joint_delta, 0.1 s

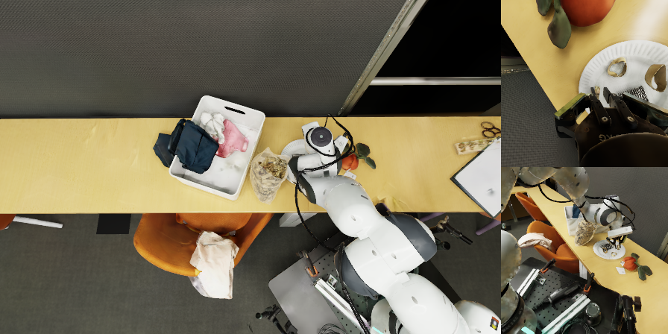R joints 19 57 -31 -96 26 153 -51, 688 -145 36, 11 -23 -97, -50 83 -25, 27. Camera 455 310 1182, 26 -15 -95, -51 -86 -1

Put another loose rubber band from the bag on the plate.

R501512501504504519509473
